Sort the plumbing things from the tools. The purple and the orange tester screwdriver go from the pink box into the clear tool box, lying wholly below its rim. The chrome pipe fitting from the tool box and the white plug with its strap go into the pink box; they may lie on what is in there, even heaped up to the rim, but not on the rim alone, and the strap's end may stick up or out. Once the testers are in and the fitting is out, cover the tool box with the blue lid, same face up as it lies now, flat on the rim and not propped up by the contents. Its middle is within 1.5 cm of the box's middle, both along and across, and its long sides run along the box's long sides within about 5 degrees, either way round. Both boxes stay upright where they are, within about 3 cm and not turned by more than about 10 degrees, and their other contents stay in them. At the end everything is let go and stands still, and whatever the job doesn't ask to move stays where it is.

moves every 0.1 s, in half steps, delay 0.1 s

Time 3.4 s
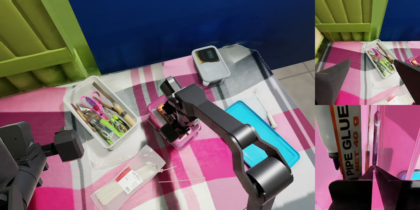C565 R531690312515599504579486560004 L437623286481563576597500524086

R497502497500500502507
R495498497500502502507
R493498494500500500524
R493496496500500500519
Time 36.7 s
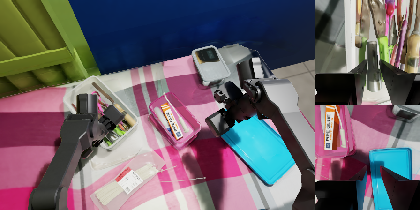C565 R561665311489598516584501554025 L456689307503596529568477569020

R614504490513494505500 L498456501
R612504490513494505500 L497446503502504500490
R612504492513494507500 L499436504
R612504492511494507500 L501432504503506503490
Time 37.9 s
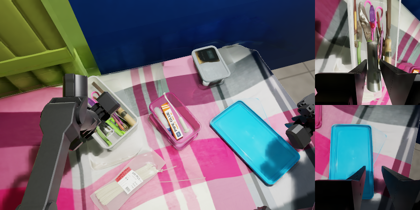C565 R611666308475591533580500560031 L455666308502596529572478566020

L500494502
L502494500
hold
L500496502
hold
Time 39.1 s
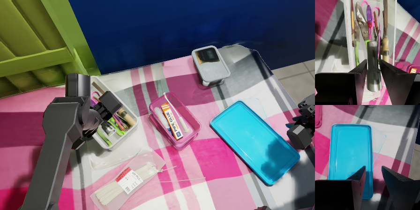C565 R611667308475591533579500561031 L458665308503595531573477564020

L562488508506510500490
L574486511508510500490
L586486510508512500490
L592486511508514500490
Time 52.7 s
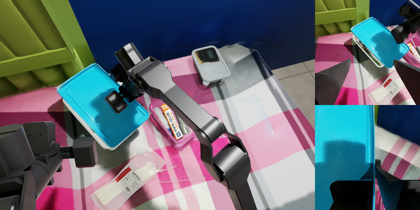C565 R475667336461588527569508572003 L446631286496574567600500506085

R471534507495500495498
R488532505495500495498
R495526503
R500512502
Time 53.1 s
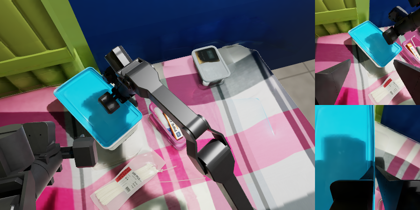C565 R471673337463589525569509572003 L446631286496574567600500506085

R500506500
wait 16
R500502500500502498498
R500508498
R500508498499502498498
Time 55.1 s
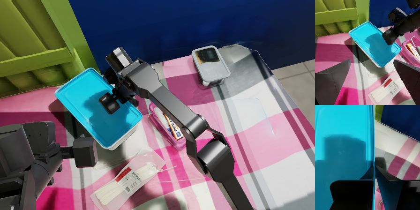C565 R471674337463590525569508572003 L446631286496574567600500506085

R502510499
R499506498
R500510498500502500498
R500510498
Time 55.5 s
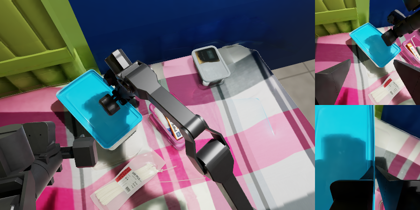C565 R471676336464590525570508571003 L446631286496574567600500506085

R500504500
R500506500
R500508500
R500510500
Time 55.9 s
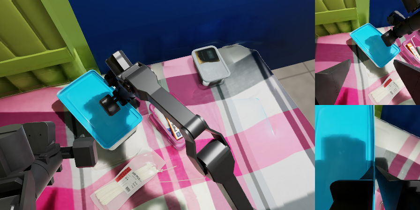C565 R471677336464590525570508571003 L446631286496574567600500506085

R502510500
R500508500
R500510500
R500510500
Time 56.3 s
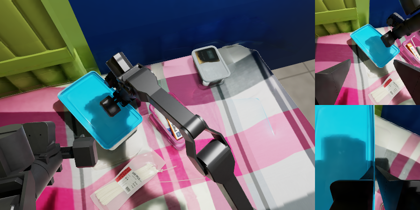C565 R471679336464590525570508571003 L446631286496574567600500506085

R500512498
R500514500
R500500500
R500500500
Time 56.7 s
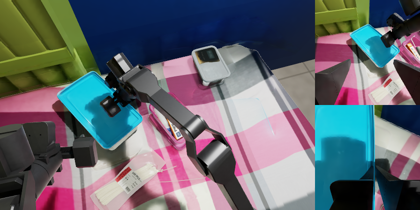C565 R471679337464590526570508571003 L446631286496574567600500506085

R500504500
R502506499
R500504500
R502506499500500500514
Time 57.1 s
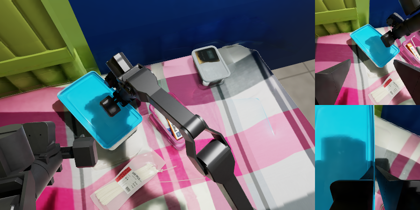C565 R471679337464590526570508571003 L446631286496574567600500506085

R500504500500500500511
R502504500500500500510
hold
R502504500
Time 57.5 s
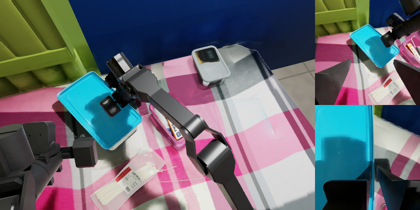C565 R471679337464590526570508571012 L446631286496574567600500506085

hold
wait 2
R502490499
R503478497
R505462495503500503500
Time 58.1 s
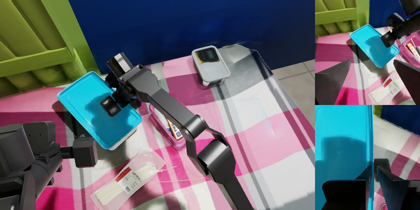C565 R471679336464590525570508571013 L446631286496574567600500506085

R505442495505500505500
R513424491507500506500
R523414491509500506500
R557424480509510504512
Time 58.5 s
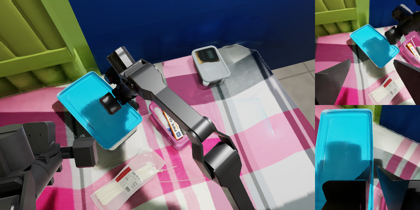C565 R473668335462588528570508571013 L446631286496574567600500506085

R588434473511518505512
R612454467512524503516
R621462463510524502510
R625470462510524502518
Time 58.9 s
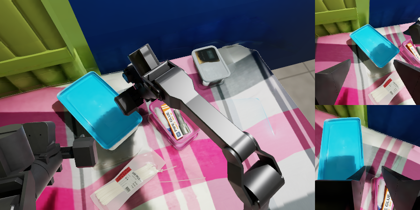C565 R491655330463585539578505563035 L446631286496574567600500506085

R625470462510526502511
R625470462510526501518
R626468460512524501510
R621468463512524503516
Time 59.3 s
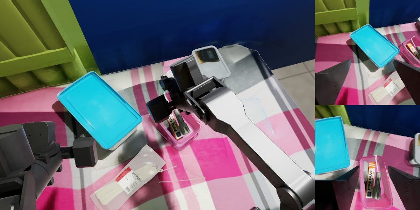C565 R516649322471581550588502548059 L446631286496574567600500506085

R614470465510522502509
R599474468508520502513
R586478472508516502506
R568482478506512500509
